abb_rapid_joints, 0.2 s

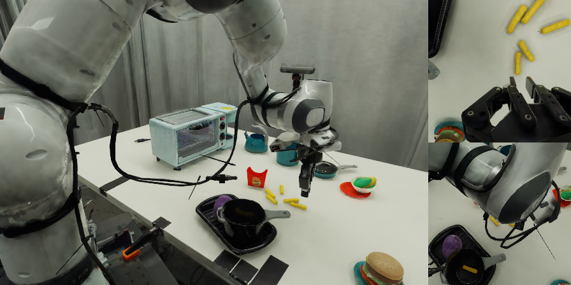R joints -4 36 -1 -106 -2 145 66, 650 -53 73, 3 -3 -100, 93 36 2, 25. Camera 26 -385 496, 57 73 -37, 79 -61 0
MoveAbsJ [-3.6,36.2,-0.7,-105.9,-2.2,144.8,66.4], vmax, fine, tool0;
g_MoveTo 25.1;

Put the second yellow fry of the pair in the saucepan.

MoveAbsJ [-4.9,43.2,0.7,-101.0,-1.3,146.0,63.9], vmax, fine, tool0;
g_MoveTo 25.3;
